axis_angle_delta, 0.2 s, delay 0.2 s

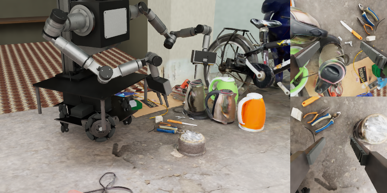R 441 72 235, 15 31 -94, 91 -41 1, 46. L 513 472 297, -2 -21 -98, -76 -64 15, 76. Base. Camera 1185 -1516 919, -45 82 -34, 88 48 0

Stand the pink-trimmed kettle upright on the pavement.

right position: 0.0 0.0 0.0; gripper: 4.6
left position: -0.7 4.6 -1.1; rotation: -0.28 -0.08 -0.96 6.6; gripper: 7.6
base: 0.0 0.0 0.0
